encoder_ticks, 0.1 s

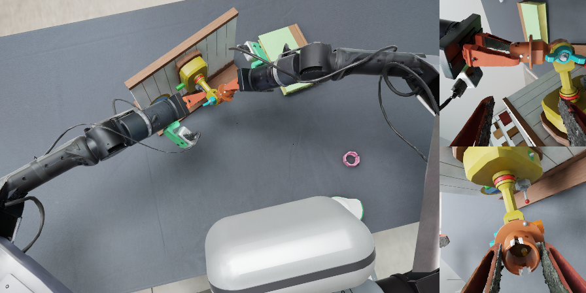R joints 38 144 -73 -9 -45 74, 508 -57 238, 28 63 -72, 9 -77 -64, 29. L joints -33 136 -64 26 24 94, 493 42 278, 38 -82 -43, 19 52 -83, 51. Camera 164 69 1029, 26 -7 -96, -25 -97 0
2481,3682,1221,1942,1538,2889,29,1668,3593,1322,2343,2317,3113,51

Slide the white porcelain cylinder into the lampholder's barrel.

2451,3643,1271,1850,1595,2969,10,1668,3593,1322,2343,2317,3113,50
